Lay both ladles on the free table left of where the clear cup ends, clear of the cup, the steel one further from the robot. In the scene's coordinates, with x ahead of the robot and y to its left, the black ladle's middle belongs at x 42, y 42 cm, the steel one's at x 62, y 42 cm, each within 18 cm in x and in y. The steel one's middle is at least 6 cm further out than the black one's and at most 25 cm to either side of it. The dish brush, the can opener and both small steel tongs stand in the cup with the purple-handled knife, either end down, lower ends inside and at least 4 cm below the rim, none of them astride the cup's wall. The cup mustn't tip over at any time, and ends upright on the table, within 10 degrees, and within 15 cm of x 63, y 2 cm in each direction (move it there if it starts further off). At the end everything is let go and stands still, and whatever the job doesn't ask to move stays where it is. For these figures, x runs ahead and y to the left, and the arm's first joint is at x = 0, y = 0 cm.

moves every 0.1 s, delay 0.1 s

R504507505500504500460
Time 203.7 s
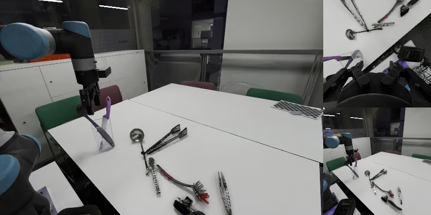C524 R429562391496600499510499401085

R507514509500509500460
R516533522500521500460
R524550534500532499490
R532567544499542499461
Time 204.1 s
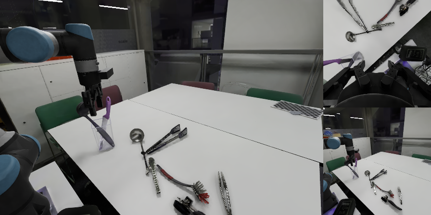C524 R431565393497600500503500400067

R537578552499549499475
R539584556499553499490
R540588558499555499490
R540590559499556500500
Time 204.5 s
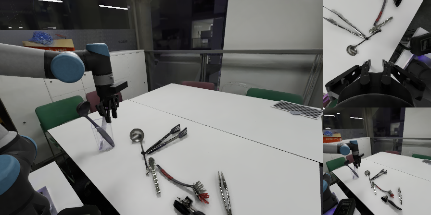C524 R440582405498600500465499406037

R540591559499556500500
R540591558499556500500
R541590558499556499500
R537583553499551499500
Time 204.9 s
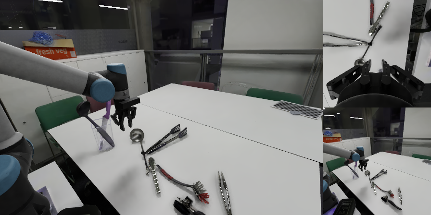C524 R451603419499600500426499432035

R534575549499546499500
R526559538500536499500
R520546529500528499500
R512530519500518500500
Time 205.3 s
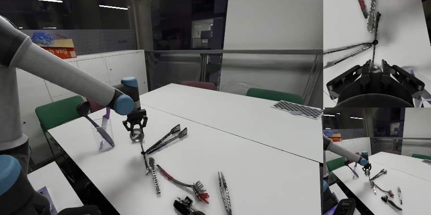C524 R459620431500600500406500466035

R507519511500511500500
R503511506499505500500
R501506503
R500503501
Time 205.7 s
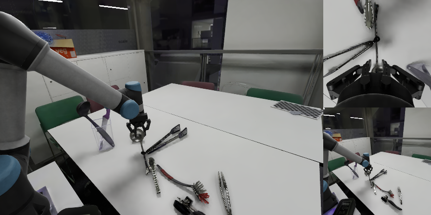C524 R462626434500600500403500477035

R499502500
R499502500
R499501499
R499501499
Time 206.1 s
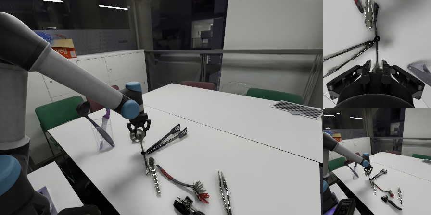C524 R462626434500600500403500477035

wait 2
R499507500
R498514500
R498529500
R498542500501499500500
R498547500
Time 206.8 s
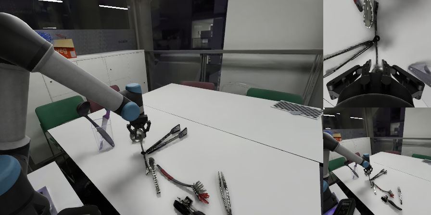C524 R462630434500600500403500477035

R498548500
R498539500
R499529500
R499519500500500500465
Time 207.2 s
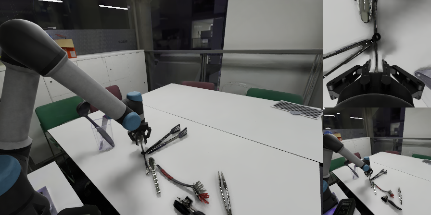C524 R461640434500600500403500476035

R500512500500500501465
R500507500500500501465
R500504500
R500501500500500500475
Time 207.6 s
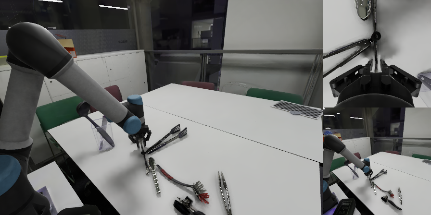C524 R461644434500600500403500476018

R500500500500500500490
R500494499500500500490
R500488499500500500490
R500474499
R501462500
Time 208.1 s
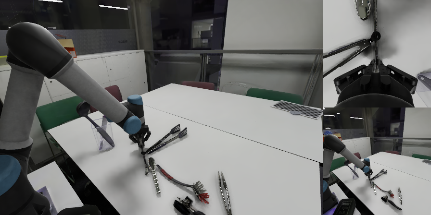C524 R461644434499600500403499476010

R502460500
R502462501
R502472501
R502481501
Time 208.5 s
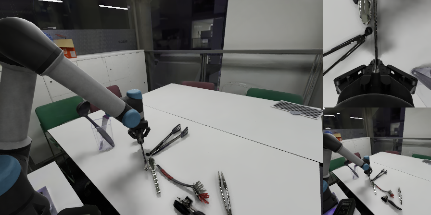C524 R461636434499600499403499476010

R502488501
R502492501
R502495500
R501497500
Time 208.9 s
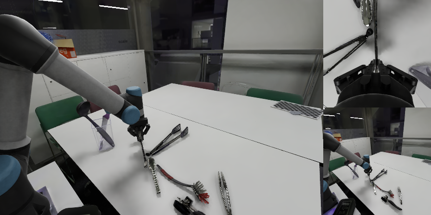C524 R461632434499600500403499476010

hold
hold
hold
hold
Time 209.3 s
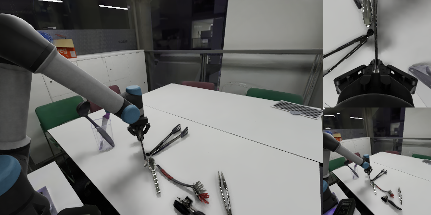C524 R461631434500600500403500476010

hold
R499502500
R499502500
R499502500
R499502499
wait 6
R501500509500503500490
R502500517500505500490
R503500541500513500490
R504500562500519500490
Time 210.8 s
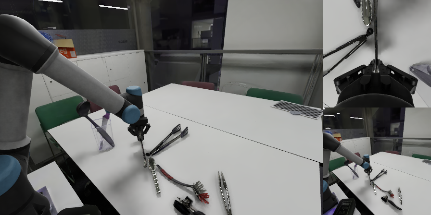C524 R461632436500600500402500478010

R505501582500525500490
R505501596500529500490
R501502604500533500490
R497502607500536500490
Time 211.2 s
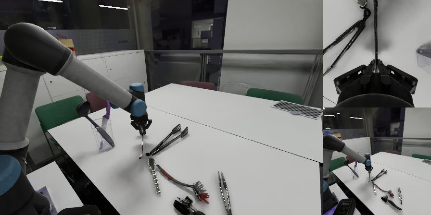C524 R463632453499600500400499497010

R489502608500540500490
R482502608500543500490
R473502606500547500490
R465502605500550500490
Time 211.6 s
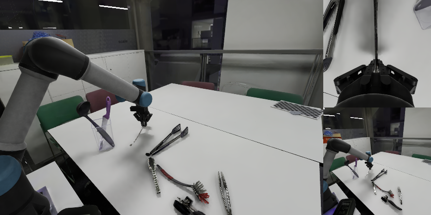C524 R461633478499600500404500529010

R459502603500552500490
R455502601500554500490
R450501591500555500490
R445501582500556500490
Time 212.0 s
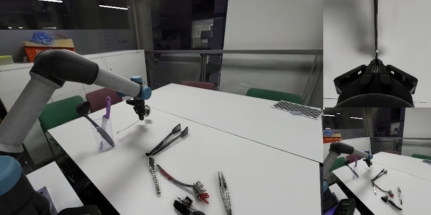C524 R453634503500600500425500566010

R437501563500556500490
R431501547500557500490
R431505527500552500490
R433508513500548500490
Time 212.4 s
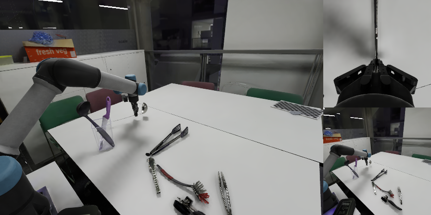C524 R439634519500600500463500593010

R447516505500536500490
R460522500500526500490
R475523500500516500490
R485523500500509500490
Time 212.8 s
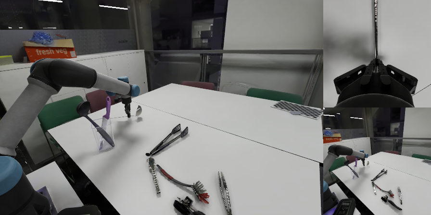C524 R426638522499600500496500600010

R492519500500505500490
R495515500
R497509500
R498506500
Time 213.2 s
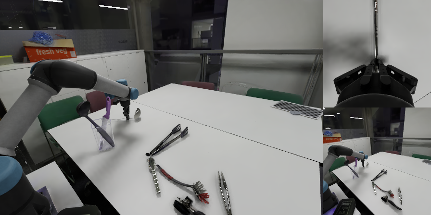C524 R423643521500600500501500600010

R498504500500500500525
R498503501500500500525
R498502501500500500525
R498502501500500500525
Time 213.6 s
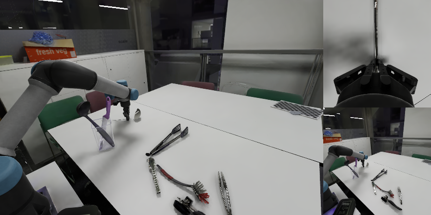C524 R423644521500600500502500600013

R499501501500500500519
hold
hold
hold
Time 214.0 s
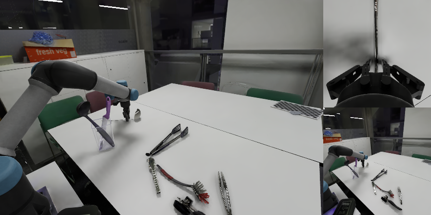C524 R423644522500600500502500600035

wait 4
R500494499
R500488499
R500472496
R502457493
R506446481501500502505
R510441469501501505505
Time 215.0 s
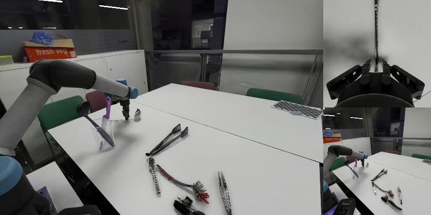C524 R423640521499600499502501600035

R515442449502502508505
R520445434502502511505
R522449420502503513500
R522451411502504515500
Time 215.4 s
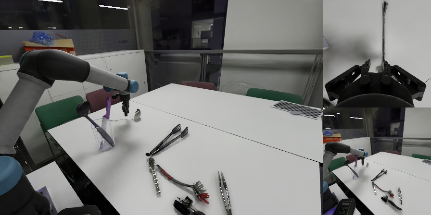C524 R426627511494600500503500600040

R517452406502504517500
R512453403503505518500
R502452402503505520500
R494452402503506522500
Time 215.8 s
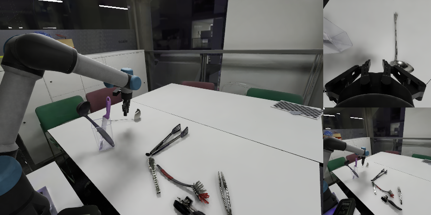C524 R431616489480598502506499600040

R486451402504506524500
R480451402504507525500
R473452406504507526500
R467453410504507526500
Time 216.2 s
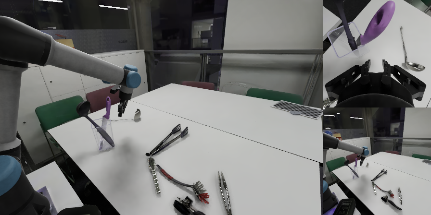C524 R428604466462592506511498599040

R455458425504507527500
R444463438504507527500
R437471458504507526500
R433477473503507524500
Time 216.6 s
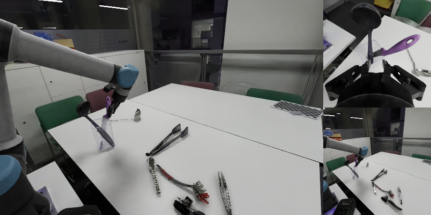C524 R418594447443581511517498598040

R442484485503506520500
R453489493502504515500
R468493496501503510500
R481496498501502506500
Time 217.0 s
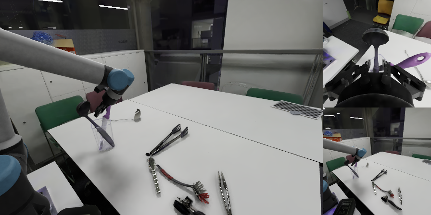C524 R404590442430570516522500597040

R489497499500501503500
R494498499
R496499499
R497499499
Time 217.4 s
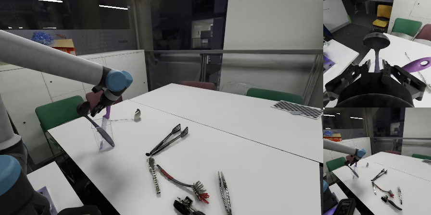C524 R401590442428567517524500597040

R498499499
hold
hold
hold
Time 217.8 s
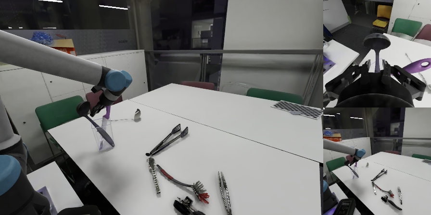C524 R401589442428567517524500597040

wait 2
R495505502
R490509503
R479519506501499500500
R471527508
R468530509
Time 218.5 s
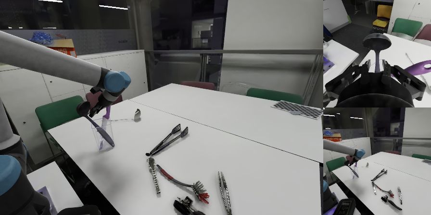C524 R398591443428567517523500597040

R467531509
R474525507
R481519505
R488513503499500500460
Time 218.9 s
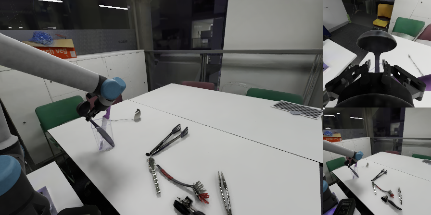C524 R391598445428567517523499597040

R493508502499500500460
R496505501499500500460
R498504501
R498498500500500500471
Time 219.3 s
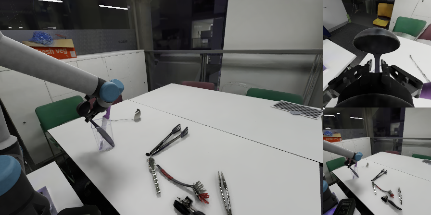C524 R388600445428567517523500597024

R498493500500500500482
R496478500500500500482
R494464500500500500482
R492448501
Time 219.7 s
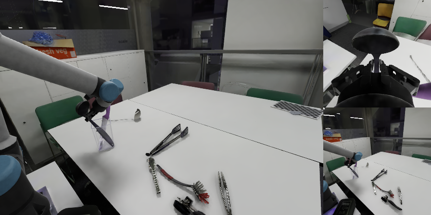C524 R388598445428567517523500597018

R490436502
R489426502
R488419502
R488418501
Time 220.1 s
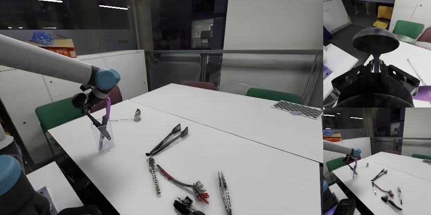C524 R385585445428567517523500597018

R487419501
R489428501
R490437501
R492451501
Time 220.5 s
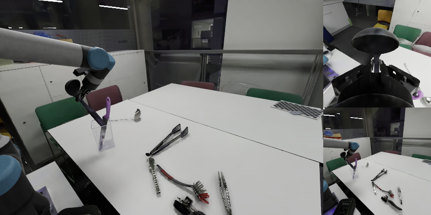C524 R382567446428567517523500597018

R494462500
R497475500
R498484500
R499490500
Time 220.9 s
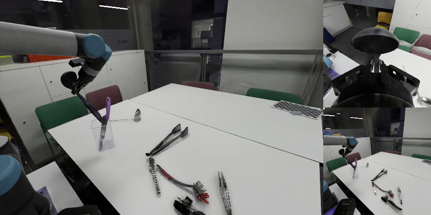C524 R381557446428567517523500597018

R500493500
R500495500
R500496500
R501497500
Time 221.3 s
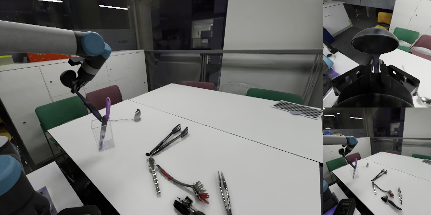C524 R381556446428567517523500597018

R501498500
hold
hold
hold
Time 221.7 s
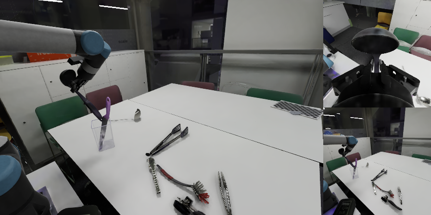C524 R381555446428567517523500597018

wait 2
R504498508500499496490
R508497516499498492490
R519491537497496480490
R528487555496494469490
R537483573495492459490
R543480586495491452490
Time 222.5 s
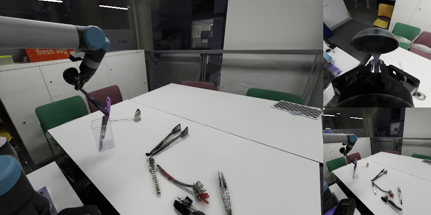C524 R385553453438577513519499598018

R539487589495491451490
R534496588495492451490
R518517580496493456490
R505535571496494461490
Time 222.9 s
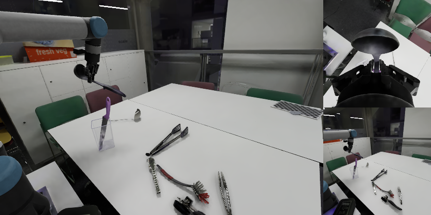C524 R395550473472596505511498599018

R488557561497494466490
R476574552497495471490
R466586542498495475490
R460593533498496478490
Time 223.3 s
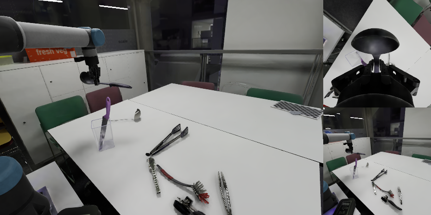C524 R394561488501600502505498600018

R454596518498497482490
R450596506498498486490
R446595491498498490490
R442594479499499494490
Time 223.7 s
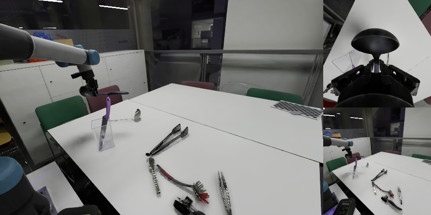C524 R384583494517599501502499600018

R440593470499499496490
R439592464
R438592460
R438592459
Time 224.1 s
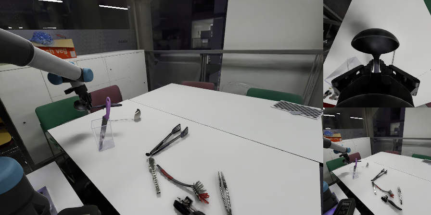C524 R370605489521598500501499600018

R442589460
R447585463
R459576470
R470568477
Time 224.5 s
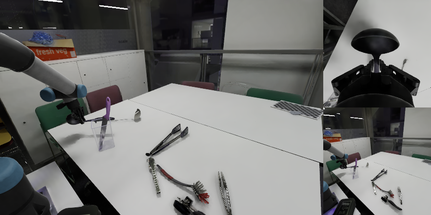C524 R356625480521598500501499600018

R481556485
R489546490
R494533494
R497523496
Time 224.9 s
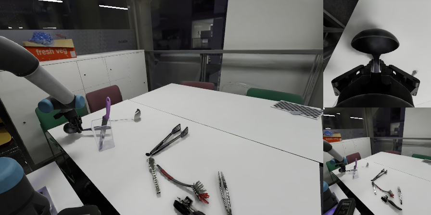C524 R350639476521598500501499600018

R498515497
R499510497
R499507497499500500523
R499506497499500500523
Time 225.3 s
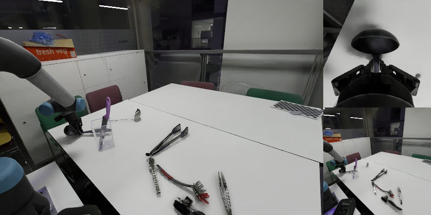C524 R350642476521598500501499600018

R499505497499500500523
R499504498500500500523
R499502499500500500520
R500501500500500500505
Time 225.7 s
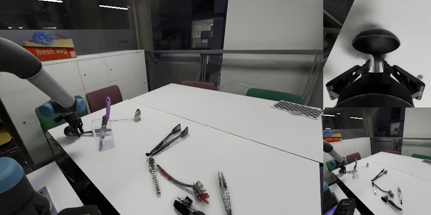C524 R350644475521598500501500600039

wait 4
R499492500
R497486501
R497469499
R498453497501499501500
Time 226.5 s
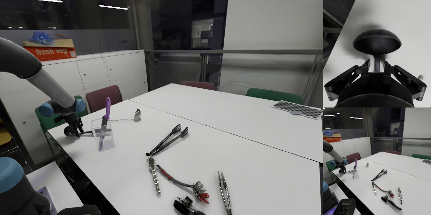C524 R350643475521598499501501600041

R508441490500497502490
R518432483500495503490
R536430473500493504490
R550429464500490505490
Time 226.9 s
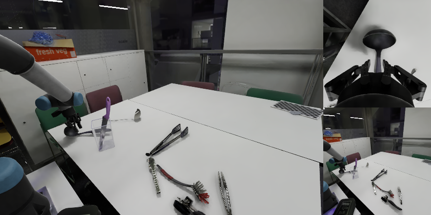C524 R351631473520598500499501600038

R562430457499489506500
R570431452499487507500
R574432449499487507500
R576433447499487508500
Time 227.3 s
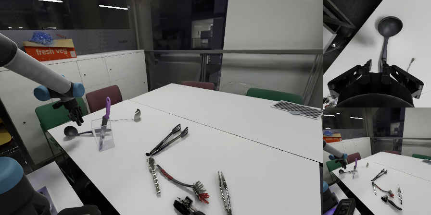C524 R365614464516599500490501599031

R577436446499486508500
R577439446499486508500
R579452445499486508500
R580464444499486507500
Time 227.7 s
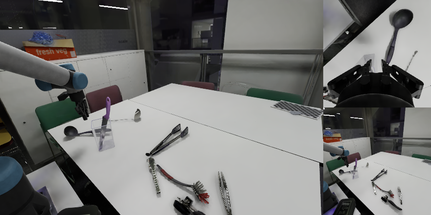C524 R384599451509600500479502598031

R575481447499487507500
R570495450500487506500
R556503460500490505500
R543507469500492504500
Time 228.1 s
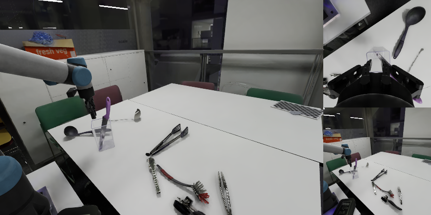C524 R402593439503600500468501595031

R528506480500495503500
R516504488500497502500
R508502493
R503501496
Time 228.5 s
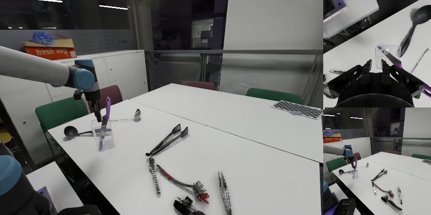C524 R410594433500600500463500593031

R501500498
hold
hold
hold
